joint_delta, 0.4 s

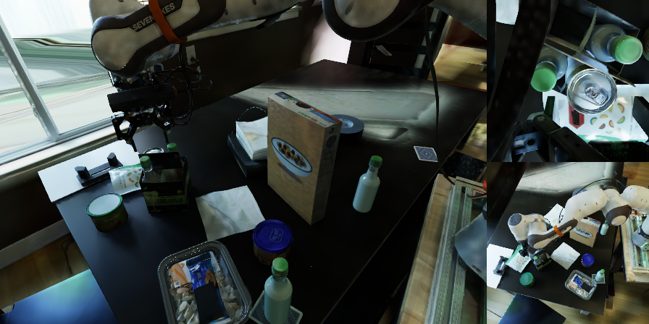R joints 10 62 6 -51 -6 111 43, 763 179 167, -2 0 -100, 45 89 -1, 79. Camera 193 510 545, 50 -64 -59, -80 -60 -4

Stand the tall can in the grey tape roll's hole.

R497500502453492561478501
